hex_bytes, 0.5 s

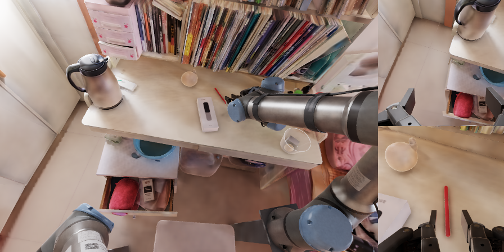R 262 705 598, -38 50 78, 90 0 44, 33. L -454 355 246, -6 88 47, 98 -2 18, 88. Camera 770, 6 86 51, 100 -7 0

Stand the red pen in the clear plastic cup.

6B6809A047E6803810B49800800800800800800000
